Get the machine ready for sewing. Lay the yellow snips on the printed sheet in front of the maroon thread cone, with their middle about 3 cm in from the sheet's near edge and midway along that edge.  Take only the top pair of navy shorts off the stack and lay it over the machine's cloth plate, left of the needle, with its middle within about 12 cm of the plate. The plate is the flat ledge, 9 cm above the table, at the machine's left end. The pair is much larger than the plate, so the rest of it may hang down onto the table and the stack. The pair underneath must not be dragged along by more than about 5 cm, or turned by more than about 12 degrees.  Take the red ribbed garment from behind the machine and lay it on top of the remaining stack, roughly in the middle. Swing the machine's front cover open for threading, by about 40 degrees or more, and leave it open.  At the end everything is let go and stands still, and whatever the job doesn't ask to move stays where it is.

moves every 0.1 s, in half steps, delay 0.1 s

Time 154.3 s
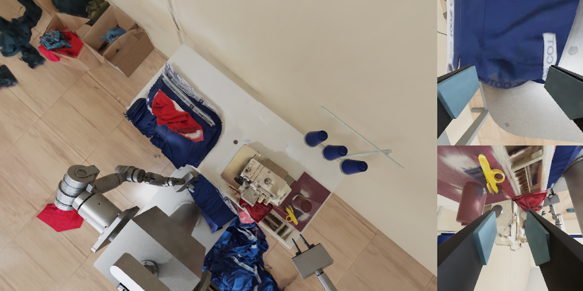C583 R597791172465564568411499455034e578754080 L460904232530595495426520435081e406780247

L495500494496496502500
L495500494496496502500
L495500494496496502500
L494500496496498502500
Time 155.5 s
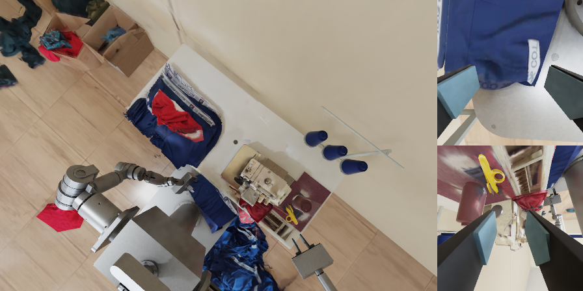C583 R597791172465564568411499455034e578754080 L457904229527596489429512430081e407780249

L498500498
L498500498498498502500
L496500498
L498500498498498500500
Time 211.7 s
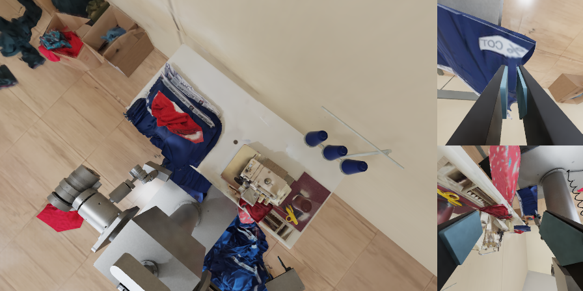C583 R567796143466567566411500455069e564718047 L416867259506596526411493544009e360781207

L452456518511496511492e472492496
L450456520511498511492e470490496
L473474512507500507492
L492494501
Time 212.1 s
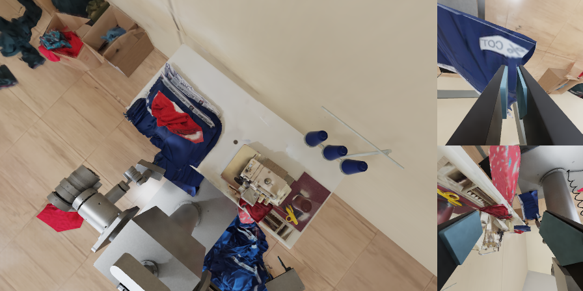C583 R567796143466567566411500455069e564718047 L405857264497594534410482541009e356779205

hold
hold
hold
hold
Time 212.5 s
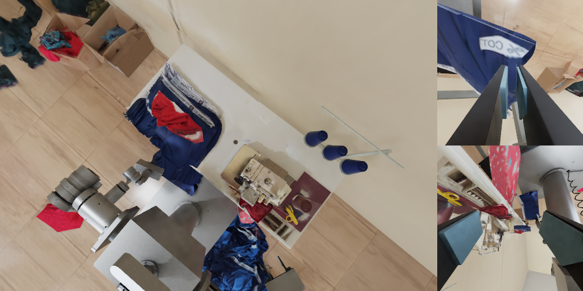C583 R567796143466567566411500455069e564718047 L405858264497594535410482541009e355779205

hold
hold
hold
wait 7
L496496500500508500492
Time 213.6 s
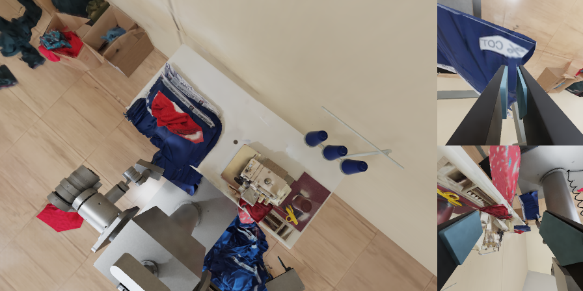C583 R567796143466567566411500455069e564718047 L405858264497594535410482541009e355779205

L490494499500516500492
L480490498502526502492
L476488496504534502492
L480492496502524502492
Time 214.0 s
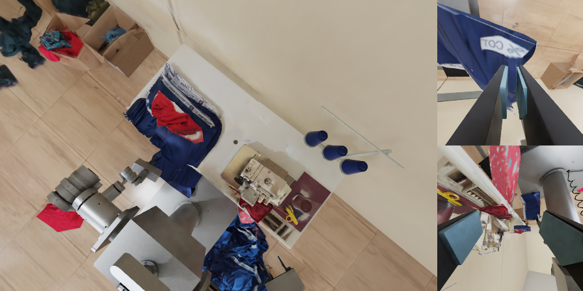C583 R567796143466567566411500455069e564718047 L403856263502594535417482553009e348777207

L480492496502522502492
L478488496502532502492
L478492496502524502492
L482490497502526502492
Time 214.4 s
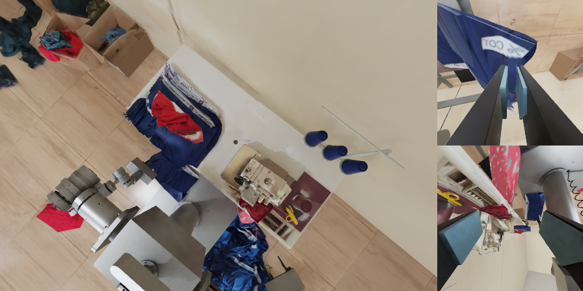C583 R567796143466567566411500455069e564718047 L398854263508593536430479568009e336773212

L482486495502536502492
L482484499506538502492
L486484497508538503492
L492486495508538501492
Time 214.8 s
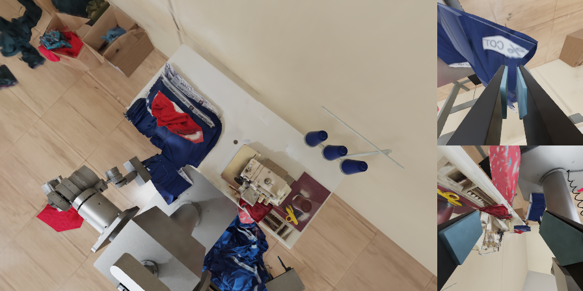C583 R567796143466567566411500455069e564718047 L396850262517592536451477584009e325768218

L494488498508538501492
L496488498508538501492
L498488498508538499492
L498488498508538499492
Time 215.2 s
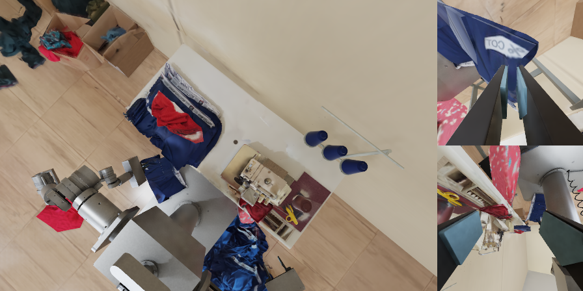C583 R567796143466567566411500455069e564718047 L396848262527590535472472592009e318762225

L498486498510538501492
L502486498510538499492
L502486498508538499492
L502484500510538501492
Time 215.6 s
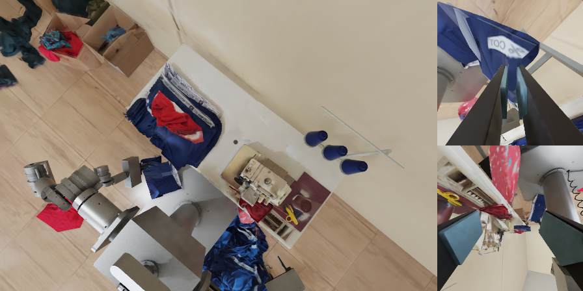C583 R567796143466567566411500455069e564718047 L396845261538587531499467594009e311756235

L504484500510538499492
L504484498510538499492
L504482500510536499492
L518458499519520490492
